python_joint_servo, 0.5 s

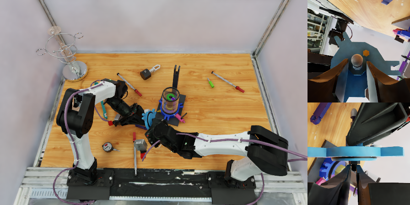R joints 71 84 40 9 24 -75, 220 25 132, 62 58 -53, 39 36 85, 9. L joints -18 110 69 -65 50 -93, 234 69 107, -41 -69 -60, 91 -24 -34, 26. Camera -163 7 962, 50 3 -86, 2 -100 -2
right.servo_j([1.235, 1.462, 0.705, 0.161, 0.414, -1.317])
right.gripper.move(0.009)
left.servo_j([-0.309, 1.921, 1.201, -1.139, 0.878, -1.625])
left.gripper.move(0.026)

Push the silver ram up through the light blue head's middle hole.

right.servo_j([1.244, 1.509, 0.740, 0.162, 0.414, -1.308])
right.gripper.move(0.030)
left.servo_j([-0.317, 1.923, 1.205, -1.150, 0.884, -1.616])
left.gripper.move(0.000)
